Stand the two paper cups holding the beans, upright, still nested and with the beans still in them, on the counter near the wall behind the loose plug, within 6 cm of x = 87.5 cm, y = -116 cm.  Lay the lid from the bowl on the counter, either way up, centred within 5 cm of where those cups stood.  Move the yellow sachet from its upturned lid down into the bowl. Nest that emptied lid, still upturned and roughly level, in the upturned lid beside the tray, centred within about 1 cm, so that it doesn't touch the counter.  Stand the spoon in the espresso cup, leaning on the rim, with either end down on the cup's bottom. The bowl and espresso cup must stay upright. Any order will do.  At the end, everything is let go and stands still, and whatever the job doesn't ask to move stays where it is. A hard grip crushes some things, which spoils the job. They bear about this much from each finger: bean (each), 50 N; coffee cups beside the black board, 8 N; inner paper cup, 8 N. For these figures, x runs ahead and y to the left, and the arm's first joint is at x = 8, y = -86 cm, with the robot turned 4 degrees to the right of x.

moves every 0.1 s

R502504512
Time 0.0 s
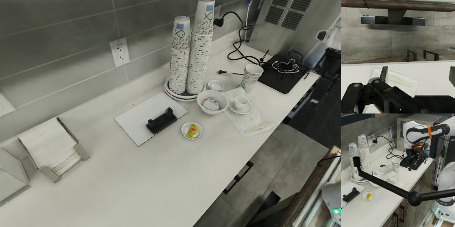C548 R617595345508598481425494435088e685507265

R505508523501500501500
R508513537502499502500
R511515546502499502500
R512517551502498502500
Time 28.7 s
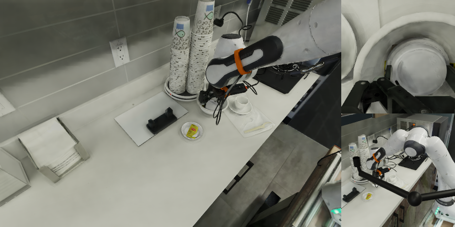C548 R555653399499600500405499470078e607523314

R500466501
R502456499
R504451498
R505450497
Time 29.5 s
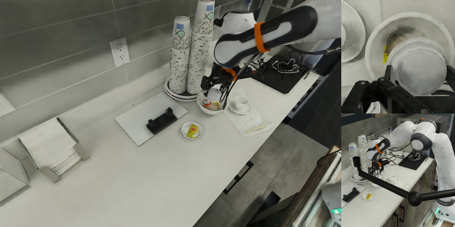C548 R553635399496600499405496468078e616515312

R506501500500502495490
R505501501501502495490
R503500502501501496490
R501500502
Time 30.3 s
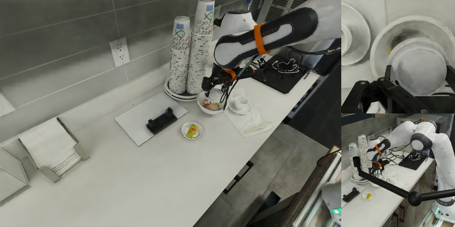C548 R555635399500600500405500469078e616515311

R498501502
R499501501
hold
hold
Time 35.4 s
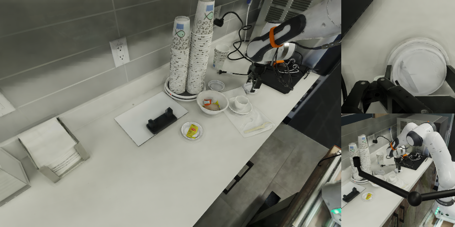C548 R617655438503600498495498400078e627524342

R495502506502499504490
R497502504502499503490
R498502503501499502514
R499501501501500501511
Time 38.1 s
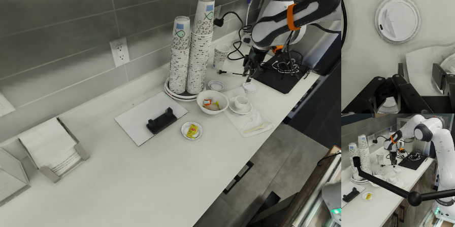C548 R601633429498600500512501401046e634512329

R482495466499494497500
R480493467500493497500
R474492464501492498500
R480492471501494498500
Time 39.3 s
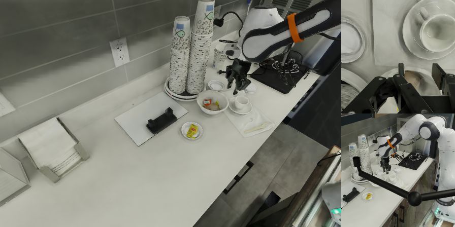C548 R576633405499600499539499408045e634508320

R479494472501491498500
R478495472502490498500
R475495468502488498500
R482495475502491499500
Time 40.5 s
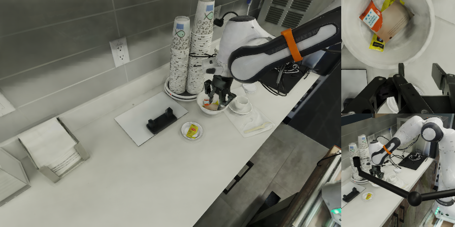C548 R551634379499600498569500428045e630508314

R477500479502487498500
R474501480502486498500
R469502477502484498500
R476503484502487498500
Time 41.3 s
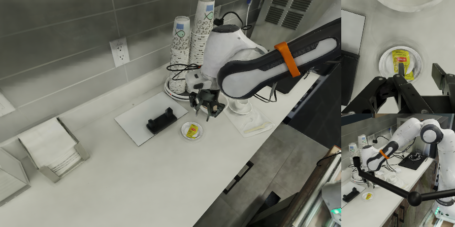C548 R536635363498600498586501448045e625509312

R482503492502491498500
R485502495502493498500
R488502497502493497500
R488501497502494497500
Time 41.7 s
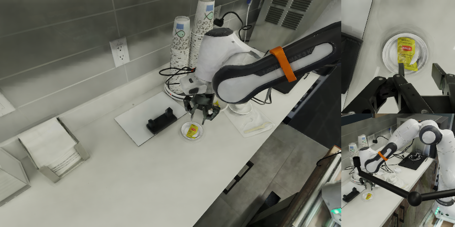C548 R531635360498600498589501455045e623510312

R489501496502494497500
R491501496502495497500
R492501497502495497500
R493501497502495497500
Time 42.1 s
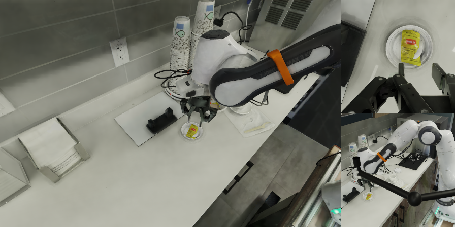C548 R528636358498600498591501459045e622511311

R493501498502495497500
R494501499502496497500
R496500501502498497500
R498500503502498497500
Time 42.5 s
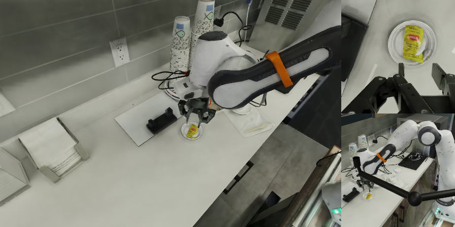C548 R527636356497600498592502461045e621511311

R499500503502499497500
R500500503502499497500
R500500503502499497500
R500500503502500497500
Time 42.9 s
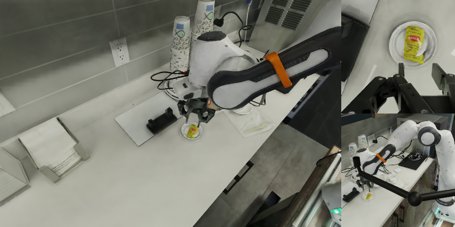C548 R526636357498600499593501463045e620512311

hold
hold
hold
hold
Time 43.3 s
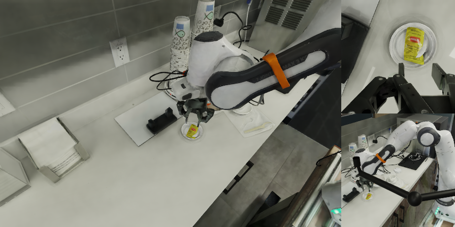C548 R526636357500600500593500462045e620512311

hold
hold
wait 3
R502508501
R502518504500499500500
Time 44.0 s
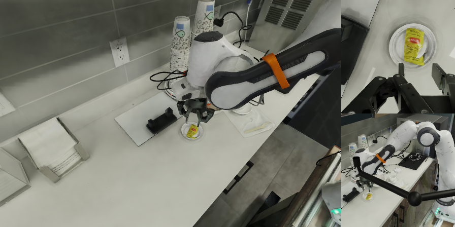C548 R527637357501600500592499462045e619513311

R503530507
R502536510
R501537511500498502500
R500530510500497502500
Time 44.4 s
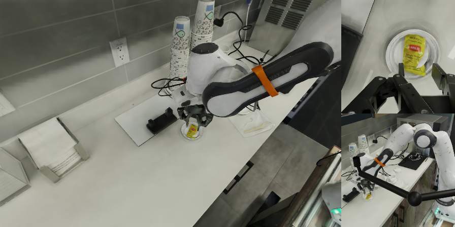C548 R528646359503600500592498461045e615516313

R499524508500497503500
R498519506500497503500
R497516504499497503500
R497514504499497503500
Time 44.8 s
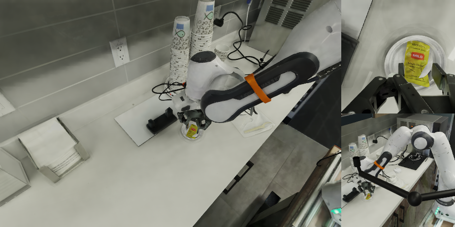C548 R528652360503600501592497462045e613518314

R497512504499498503500
R497512503499498503500
R496509503499498503500
R498508501499498503500
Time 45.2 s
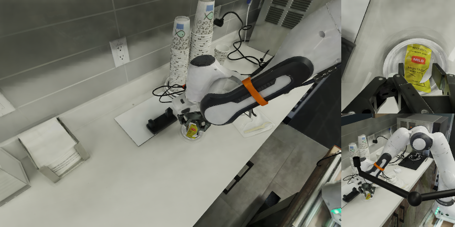C548 R529654360503600501592497462045e611519315

R499507500499498503500
R499505500499498504500
R499504500499498504500
R499503500499498503500
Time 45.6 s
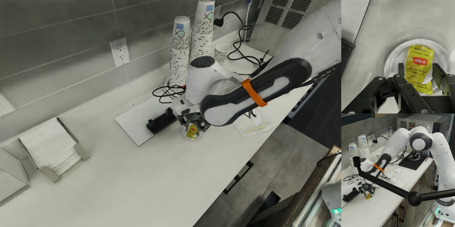C548 R529655360503600501592498462045e611520315

R500503500499498503500
R500503500499498503500
R500503499499498503500
R501503498
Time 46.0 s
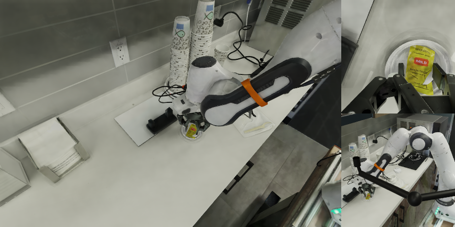C548 R528656361501600501593500463045e611520316

R502502497
R503502497
R503502497
R503502497
R503501496
R503499496
R503499496499500500460
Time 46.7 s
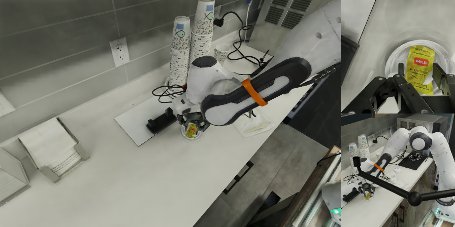C548 R528655361500600501593500464044e611520316

R503499496499500500460
R504499496499500500460
R504500496499501500464
R504500496499501500464
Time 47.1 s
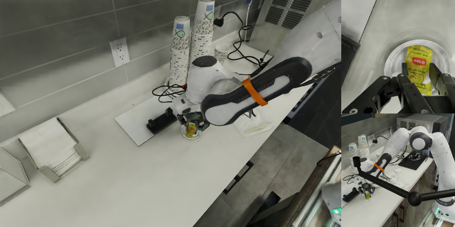C548 R528655361500600501593500464036e612519316

R504500496499501500464
R504500496
R503500497
R502500498
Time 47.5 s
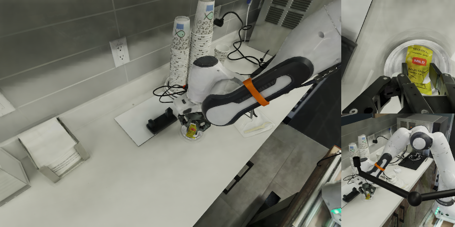C548 R529655361500600501593500463036e612519316

hold
R500491500
R499482500
R499467500
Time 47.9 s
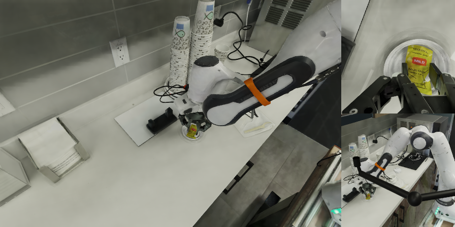C548 R529654360500600500593500463036e613518316

R499453501
R500445501
R500443501
R500457502
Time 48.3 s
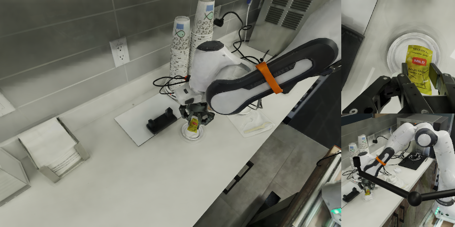C548 R528642360499600500593501463036e618514314

R500473502
R500486503
R501494503
R500495503
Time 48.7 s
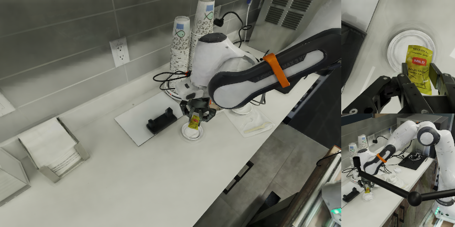C548 R529638359499600499593501463036e621512313

R499495504
R498494504
R498495504
R498496503
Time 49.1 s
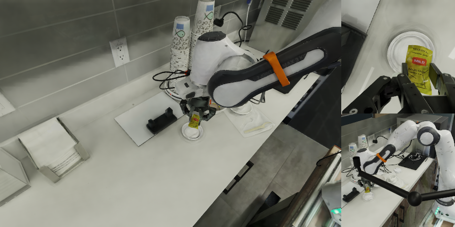C548 R529637360500600500593500464036e621512313

R499498501
hold
hold
hold
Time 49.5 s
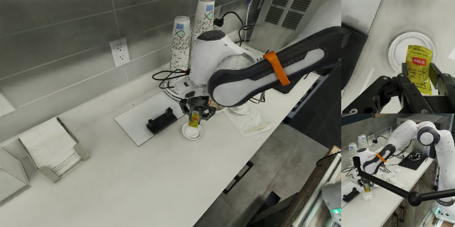C548 R529637360500600500593500463036e621512313

hold
hold
R507500510500503501490
R513500519501506502490
R521500531502509503490
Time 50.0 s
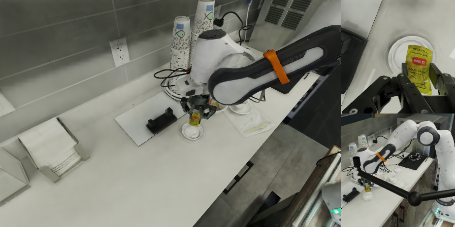C548 R530637363500600500592500460036e621512313

R526500537503511505490
R528500539504512506490
R529500538504513506490
R529500537504513506490
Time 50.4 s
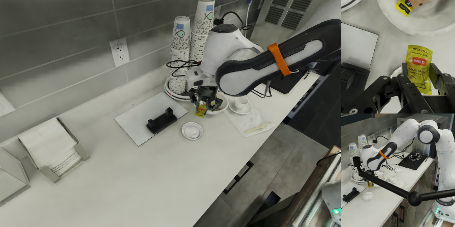C548 R538637376497600503586504449036e624511316

R529499537504514506490
R521500525503510505490
R521500526503510506490
R521499528503511506490
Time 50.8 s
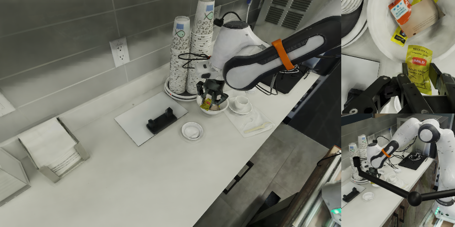C548 R545636386495600507579508440036e627510317

R525499533503513507490
R519499525503510506490
R518509522502509506490
R514517518502508506490
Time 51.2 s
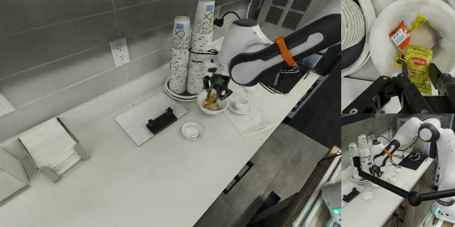C548 R552637394492599510573513432036e629510319

R513522518502508505490
R512523518502507504490
R506524514501505504490
R501524509501503503490
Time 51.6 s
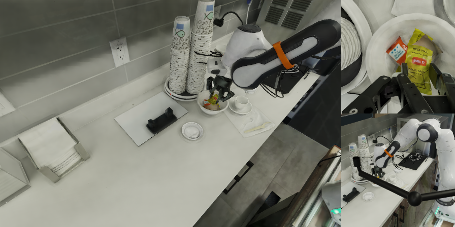C548 R556642398491599511568515428036e628511321

R498522505501502503490
R497520503501501503490
R497517503501501503490
R497516503
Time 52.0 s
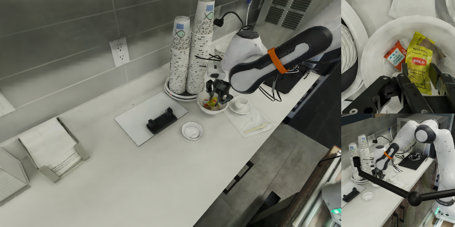C548 R556646399491599512567515428036e626513323

R497515503
R497515503
R497513503
R497510503
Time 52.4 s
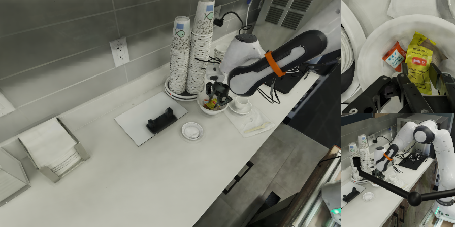C548 R556649399491599512567515427036e625514324

R498507503
R497505503
R498505503
R499505503501499502514
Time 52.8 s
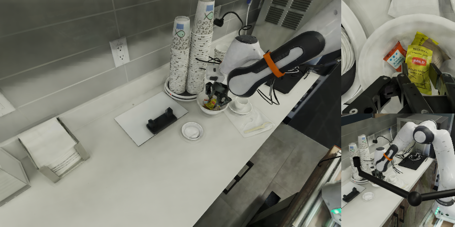C548 R555650399489599512566517427036e624514324

R500504502500499501514
R500503501500499500514
R500500500500499500509
hold
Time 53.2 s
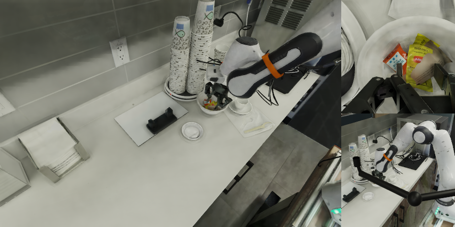C548 R556651399488599512567517428050e624515324

hold
hold
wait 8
R500488500
R500478500
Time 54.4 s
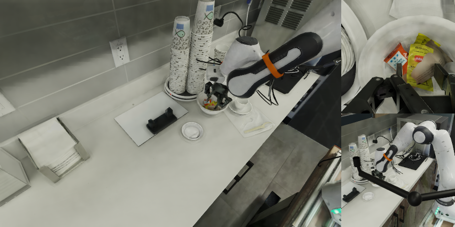C548 R555650400488598513567518428051e625514324

R498461493500500500478
R498449485500500500478
R495458471501500500480
R494472458502501500490
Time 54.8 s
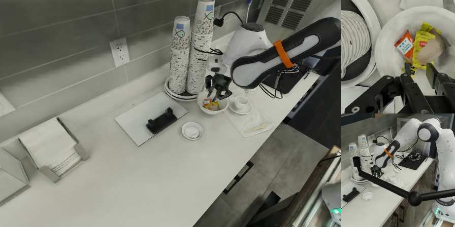C548 R552638397485598514567520429029e630510319

R496488450503501500500
R496499446503502500500
R495502448504502501500
R494503451504502502500
